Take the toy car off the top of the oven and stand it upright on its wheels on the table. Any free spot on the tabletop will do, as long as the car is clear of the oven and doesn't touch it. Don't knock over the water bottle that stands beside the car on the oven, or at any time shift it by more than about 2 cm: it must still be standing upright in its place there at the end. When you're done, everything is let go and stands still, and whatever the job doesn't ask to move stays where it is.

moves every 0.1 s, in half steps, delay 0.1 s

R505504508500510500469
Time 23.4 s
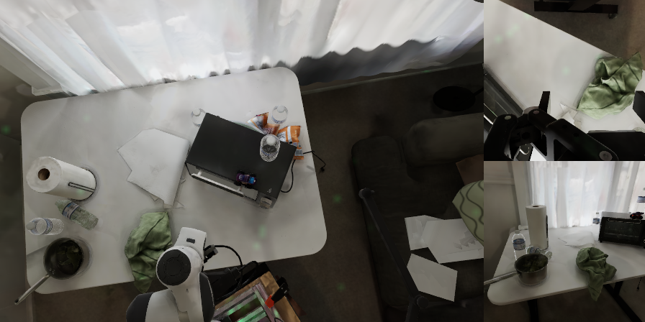C579 R462787225498600494416495446088e491724112

R509506515500520500469
R516512527500534500472
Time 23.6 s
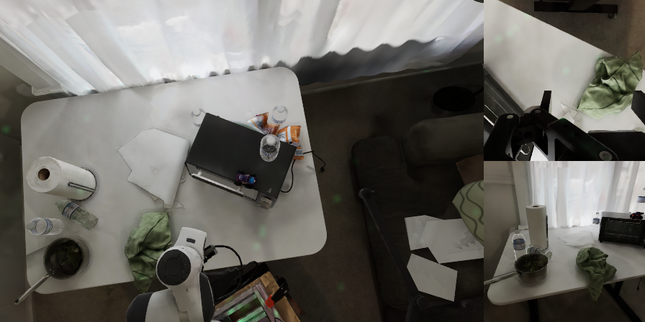C579 R462787225498600494415495448075e491724113

R521516541502546500482
R527520552502554500492
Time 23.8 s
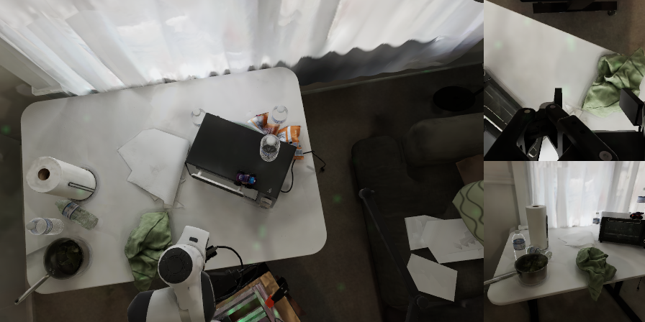C579 R463788226498600494412495454061e490723113

R530524560502556500500
R530524564502558500500
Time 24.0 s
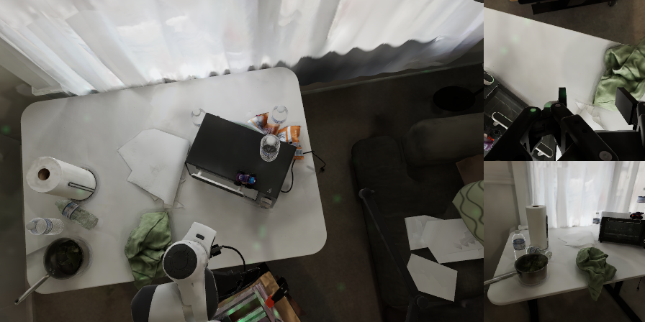C579 R465789229498600495406496465057e488722115

R530524568502558502500
R531522570500558502500
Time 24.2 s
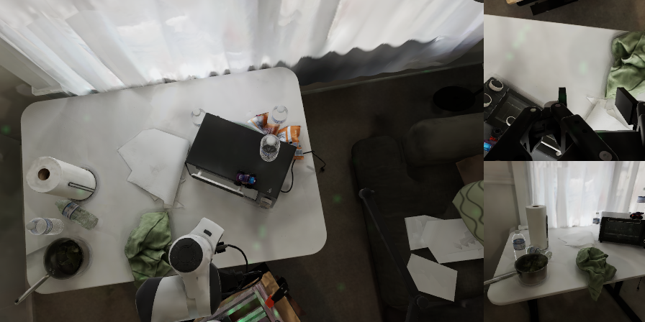C579 R467792233497600496402497478057e485720117

R531520570500558502500
R531518570500558500500
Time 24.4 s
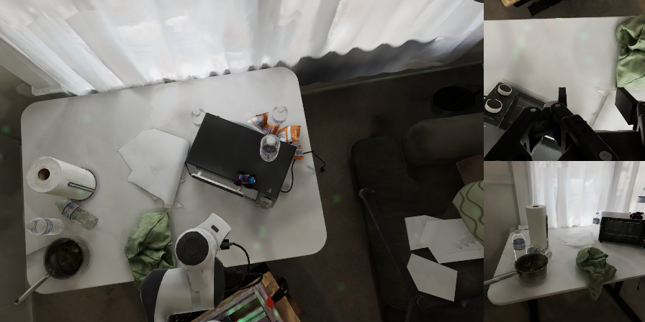C579 R470794237497600497400497492057e483718120

R531520572500558500500
R531520572500558500500
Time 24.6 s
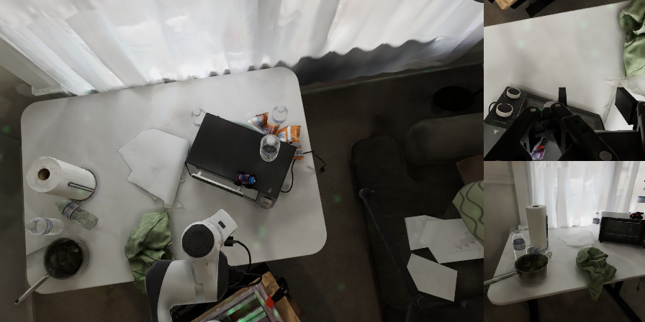C579 R472796242497600498400497506057e481716124

R533520572500558500500
R533520572500560500500
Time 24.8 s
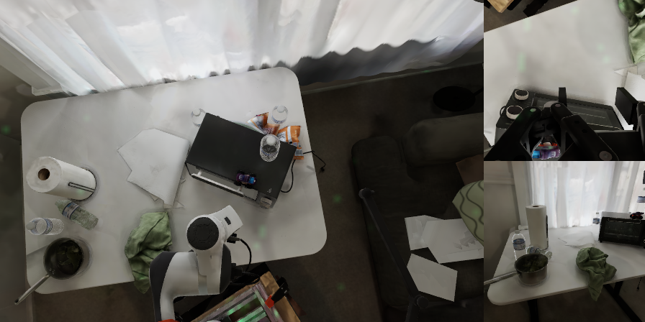C579 R475798247497600498403497523057e479715129

R533520572500560500500
R533520572500558500500
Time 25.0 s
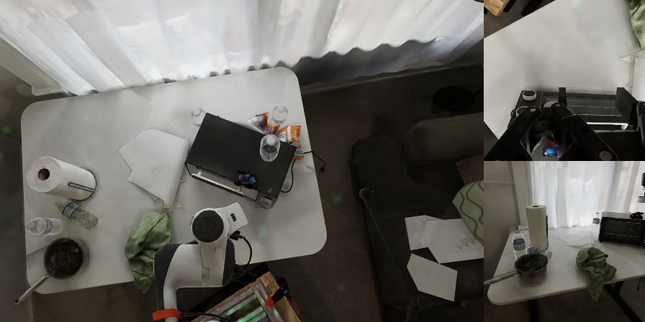C579 R477799250497600499406497534057e478714132

R533520572500558500500
R533520574500558500500
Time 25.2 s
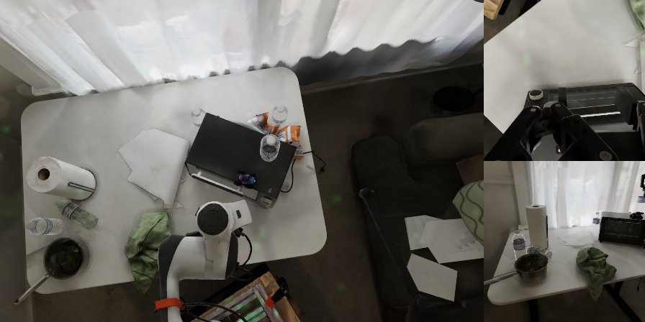C579 R479801255497600499412498547057e477713137

R533522574500558500500
R533522574500558500500
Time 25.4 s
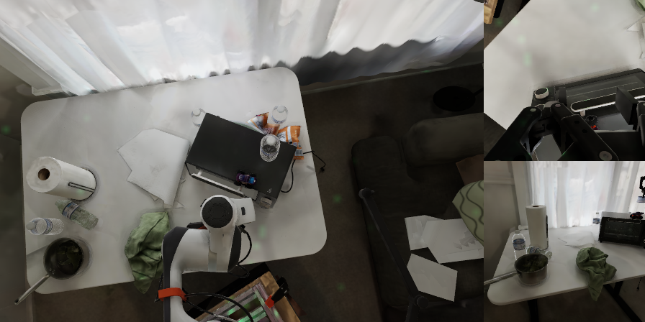C579 R482804260497600500421498562057e475712143

R531522574500558498500
R531522574500558498500
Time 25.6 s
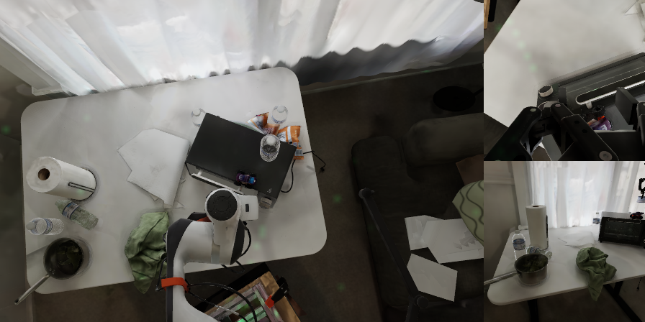C579 R485806265498600500431498572057e475711148

R531522574500558500500
R531522574500558500500
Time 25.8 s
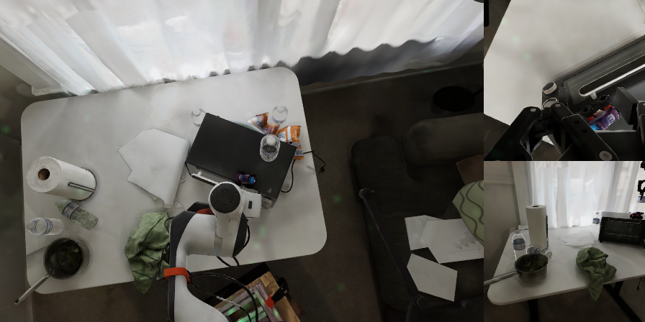C579 R487807269498600501442499581057e474711153

R533522574500558500500
R533524574500558500500
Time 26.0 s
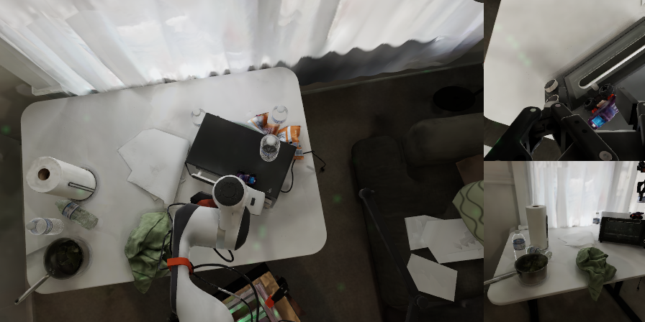C579 R489809272498600501450499587057e474711156

R533524574500558500500
R533524574498558500500
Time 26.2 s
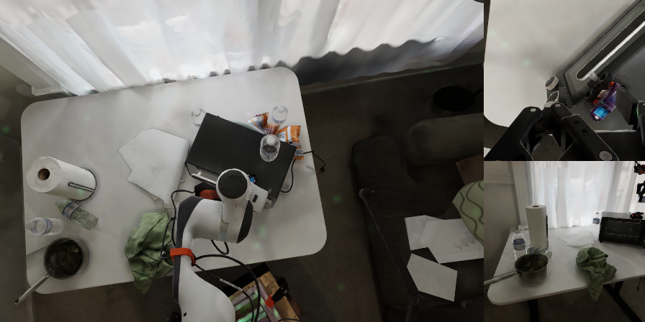C579 R491811276499600501463499593057e474712161

R531522572498554500500
R524516559500542500500
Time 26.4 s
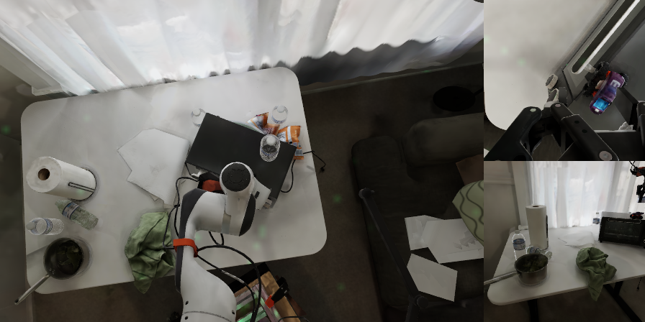C579 R494813281500600500476500597057e473713166

R519514553500538502500
R517510545500536502500
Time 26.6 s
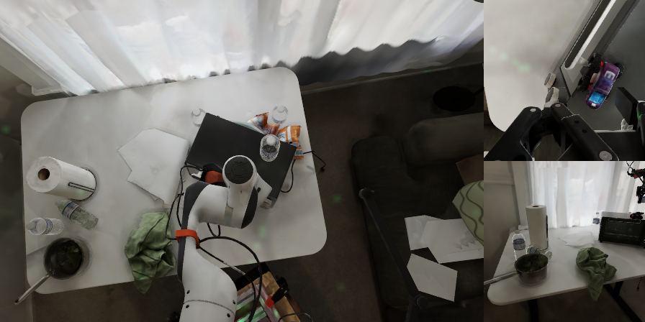C579 R496815285500600500488500599057e473714172

R517508541502534502500
R516504535502528502500
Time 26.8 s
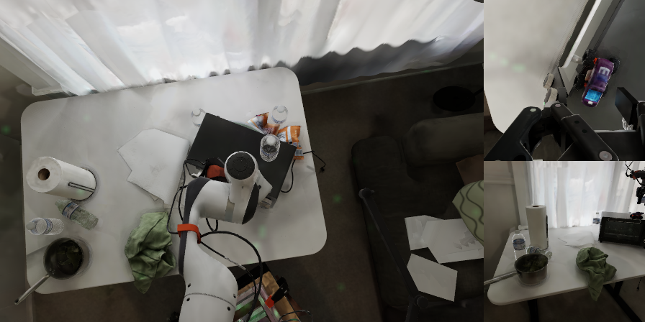C579 R496815287500600500495500600057e473715174

R514504531500528502500
R512504529500530502500
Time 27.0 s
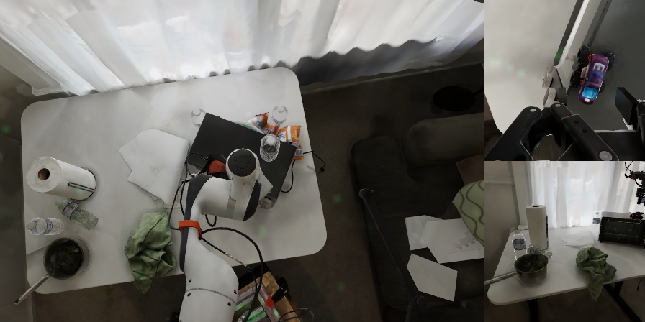C579 R497816288500600500501500600057e473715176

R512504527500534502500
R510504525500530502500
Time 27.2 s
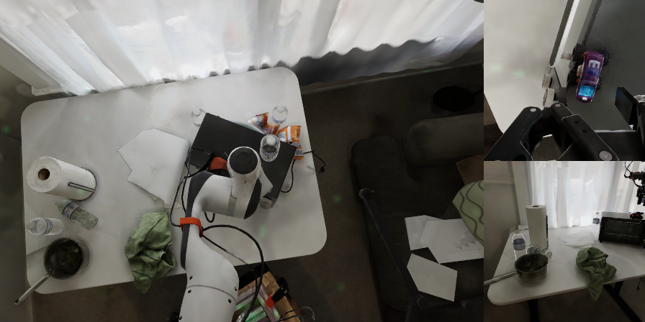C579 R498817290500600500508500600057e473716177

R509502521500532502500
R507502520500532502500
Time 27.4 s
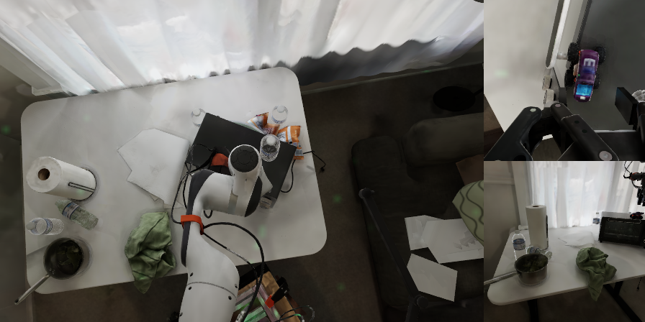C579 R499817291500600500515500599057e473716179

R505500516500526502500
R503498512500516502500
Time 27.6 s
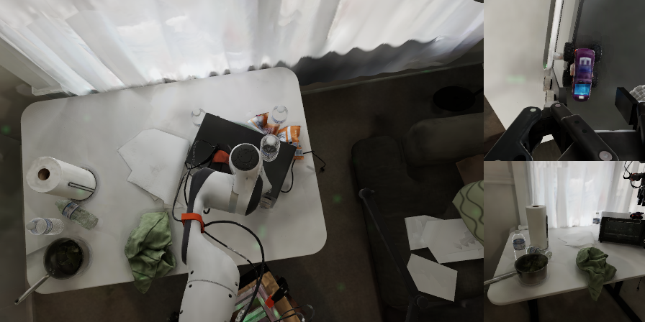C579 R499818292501600500523500597057e473717180

R501498510500510502500
R501496508500506502500
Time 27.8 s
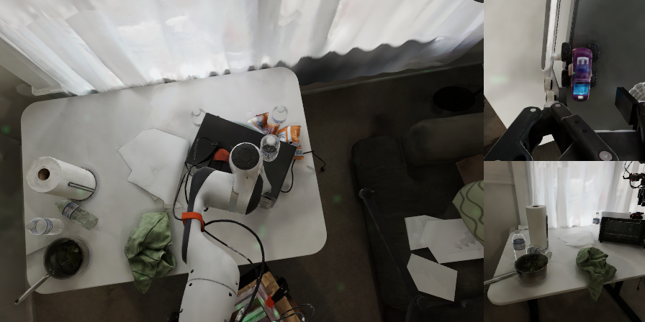C579 R499818292501600500525500597057e473717180

R501496508
R501496508
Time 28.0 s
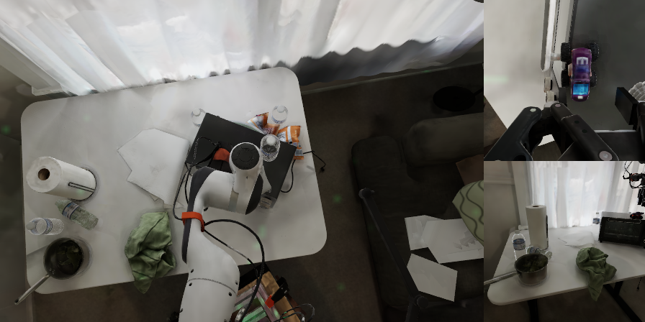C579 R500818293501600500526500597057e473717180

R500498506
hold
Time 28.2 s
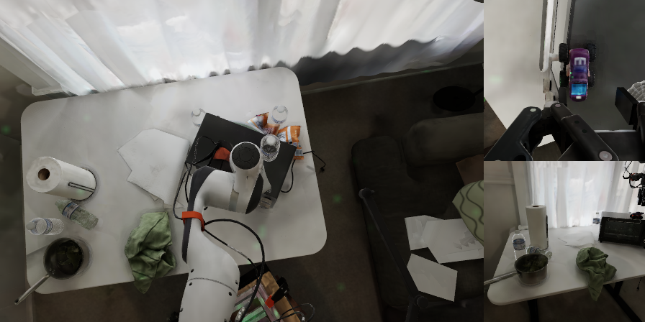C579 R500817293500600500526500596057e473717180

hold
hold
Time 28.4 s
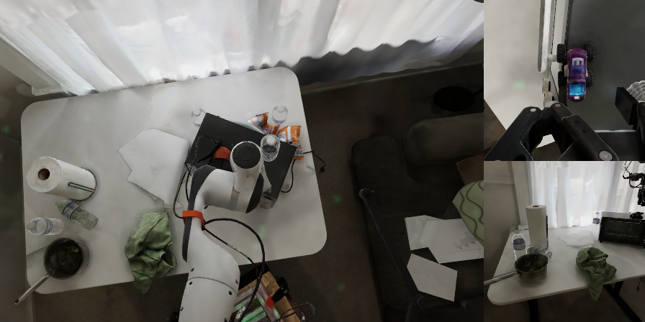C579 R500817294500600501527499596057e473717181

hold
R500498496
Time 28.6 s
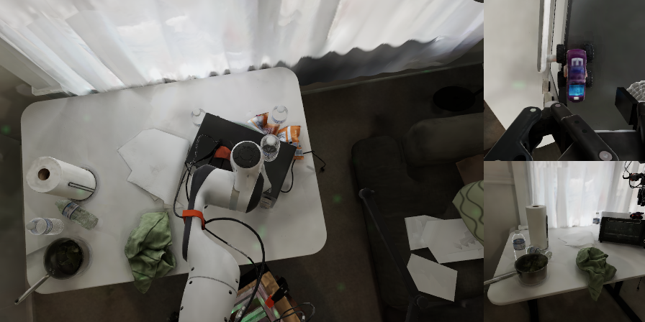C579 R500817294500600500527500596057e473717181

hold
hold
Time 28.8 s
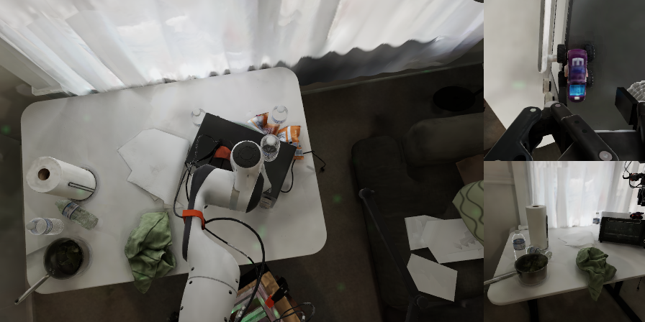C579 R500817294500600500527500596057e473717181

hold
hold
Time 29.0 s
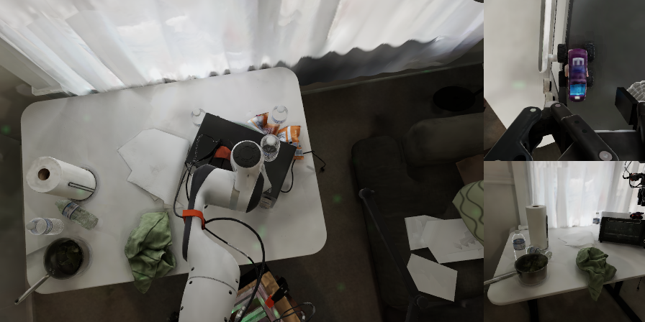C579 R500817293500600500527500596057e473717181

R492522493
R485546489
R485568487
R486584493
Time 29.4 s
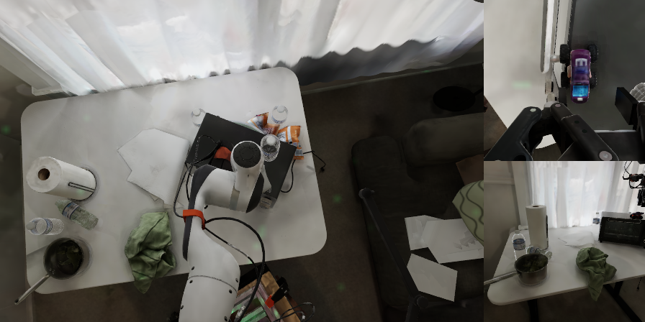C579 R499821292499600498527502596057e473718182

R488576499
R490560501
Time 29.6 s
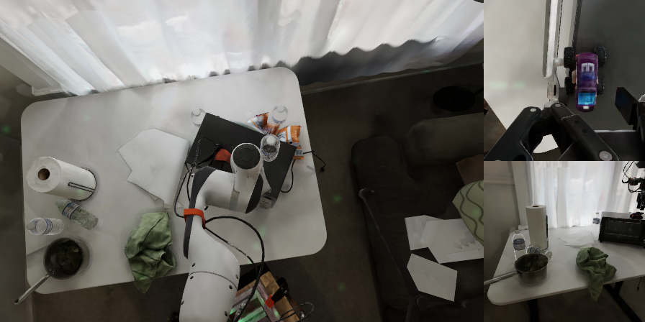C579 R499827292499600497528503596057e473718184

R492538503
R492522503506498500500
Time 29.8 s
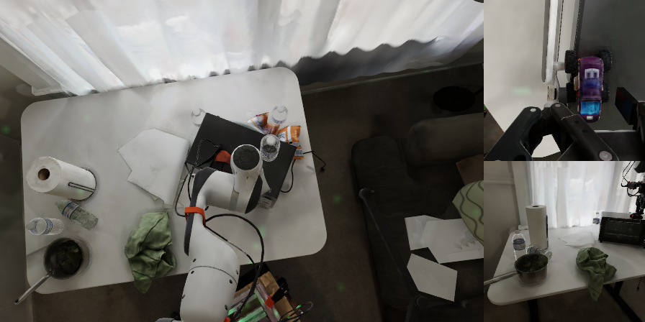C579 R499830292499600497528503596057e473719185

R492512503506498500500
R492508503506498500500
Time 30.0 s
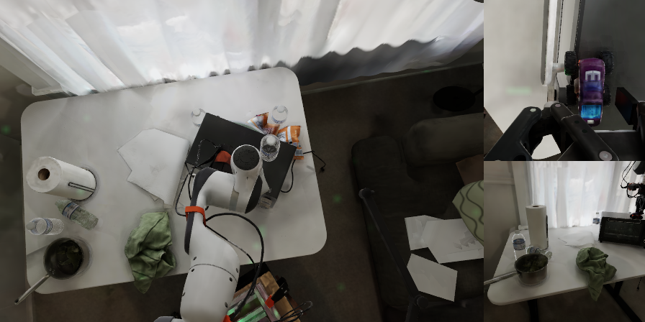C579 R499831292499600497528503596057e473719185

R492508503506498500500
R492508503506498500500
R492508503506498500460
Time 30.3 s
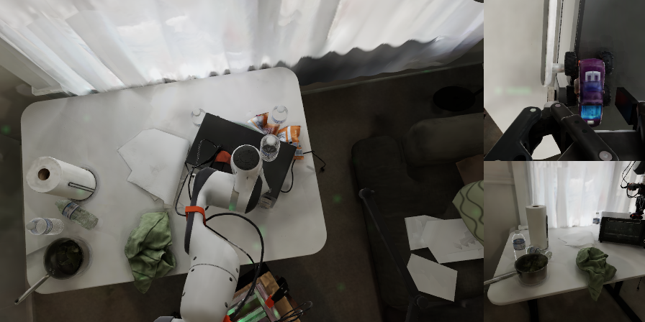C579 R499831292499600498528503596057e473719185

R492508501506498500460
R494504498504498500460
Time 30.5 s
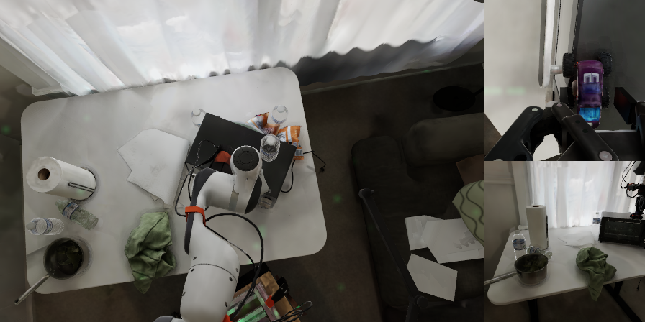C579 R498832292500600499528502596050e473719185

R496500496502498500460
R498496494500498500466
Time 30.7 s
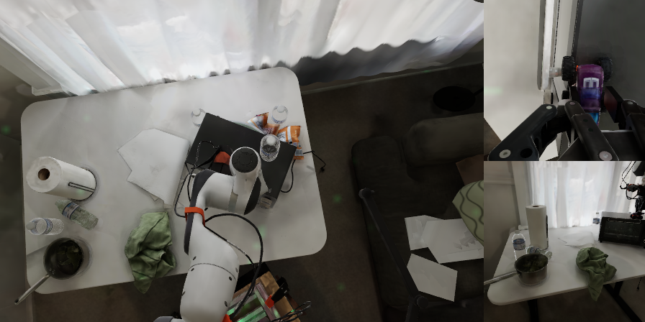C579 R498833293500600500528500596025e473719185

R500494494500500500475
R500494496500500500476
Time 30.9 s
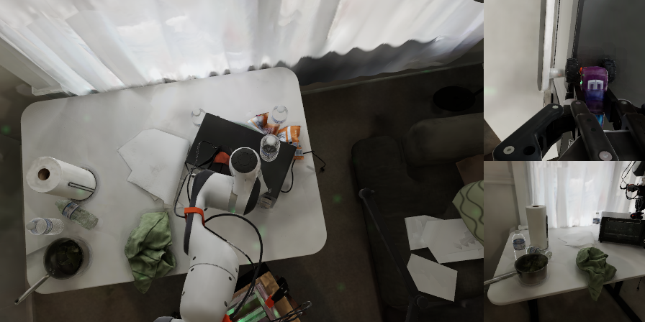C579 R498833292500600500528501596025e473719185

R500494496500500500476
R500494498
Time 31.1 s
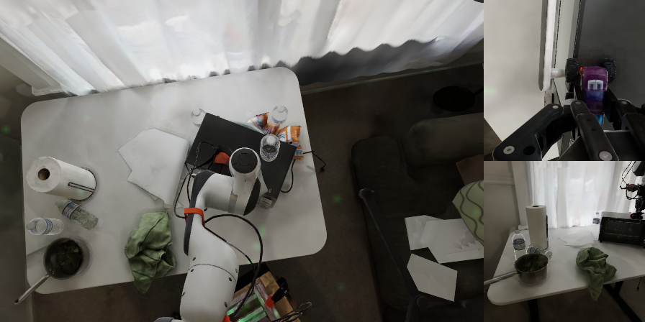C579 R498833292500600500528501596025e473719185

hold
hold
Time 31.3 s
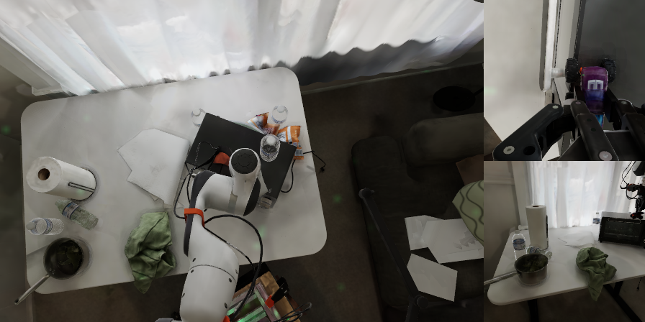C579 R497832292500600500527500596025e473719185

hold
R500492496
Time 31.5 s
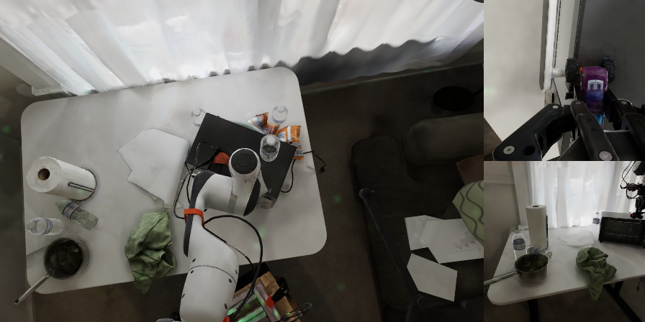C579 R497832292499600500527500596025e473719184

R498484494
R493464488
R491448483
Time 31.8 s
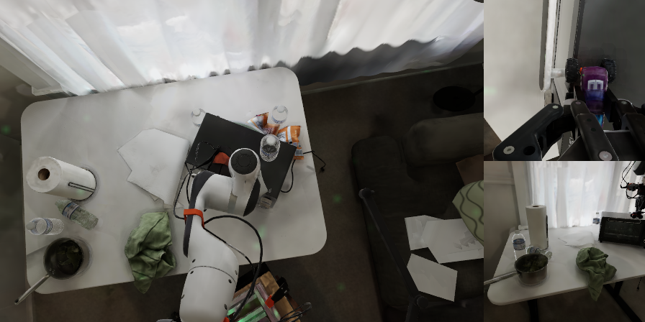C579 R497830292499600501527499596025e473718183

R491438479
R492436476
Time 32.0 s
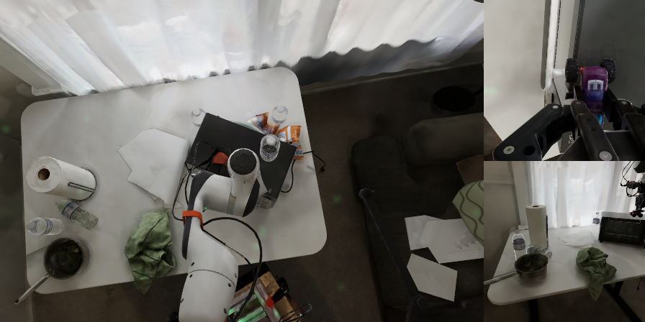C579 R496826292499600501527499596025e473717181

R497454480
R503474484
